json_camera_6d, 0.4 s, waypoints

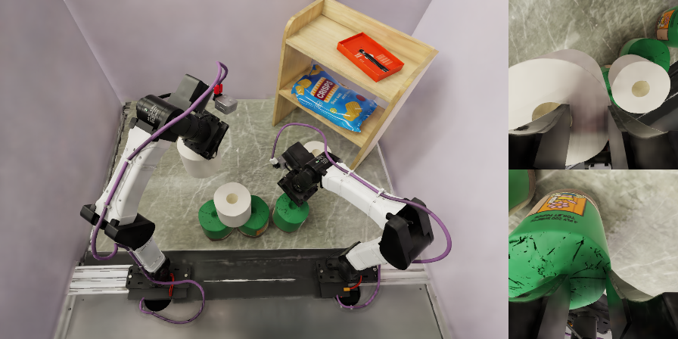R 147 101 926, -18 33 92, 73 -58 36, 33. L -122 -55 753, 30 7 95, 80 53 -29, 35. Camera 976, 2 -51 -86
{"right": {"position": [0.147, 0.101, 0.926], "rotation": [-0.658, -0.741, 0.138, 0.731, -0.583, 0.356], "gripper": 0.033}, "left": {"position": [-0.122, -0.055, 0.753], "rotation": [0.524, -0.846, -0.100, 0.798, 0.529, -0.289], "gripper": 0.035}}

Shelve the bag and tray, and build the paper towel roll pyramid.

{"right": {"position": [0.140, 0.106, 0.937], "rotation": [-0.674, -0.721, 0.163, 0.720, -0.591, 0.365], "gripper": 0.022}, "left": {"position": [-0.122, -0.055, 0.753], "rotation": [0.524, -0.846, -0.100, 0.798, 0.529, -0.289], "gripper": 0.021}}
